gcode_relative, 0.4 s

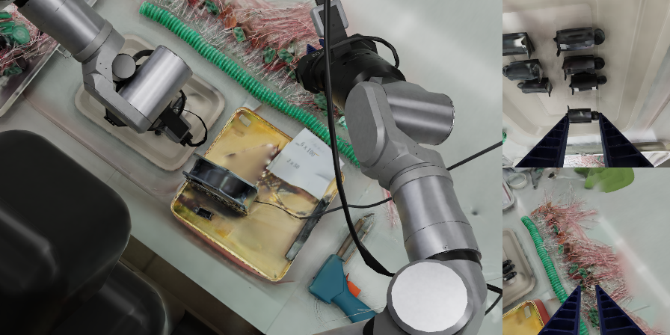R 518 -67 219, 35 61 -71, 87 -50 -1, 20. L 296 185 34, 1 34 -94, -100 5 1, 36. Camera 156 -201 1197, 14 10 -98, 58 -81 0

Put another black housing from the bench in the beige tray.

T1 G91 G1 X0.0 Y0.0 Z0.0 A0.0 B0.0 C0.0 S19.2
T2 G91 G1 X-3.7 Y-2.7 Z6.2 A-14.9 B4.2 C1.0 S30.8
